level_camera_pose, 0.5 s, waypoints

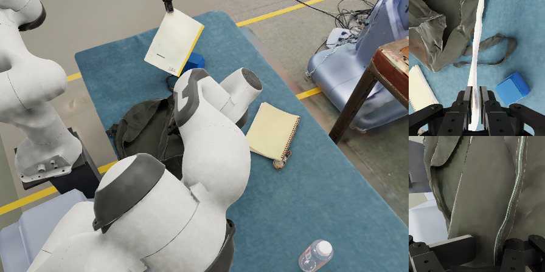R -68 891 570, -56 83 2, 82 55 14, 0. L -123 759 1023, 20 85 -49, -40 53 75, 8. Camera 1048, 0 84 54, 100 0 0
R483723393444583502582555514000 L469690506520585451460553575008

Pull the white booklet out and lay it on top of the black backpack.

L467689503511584447464553577000
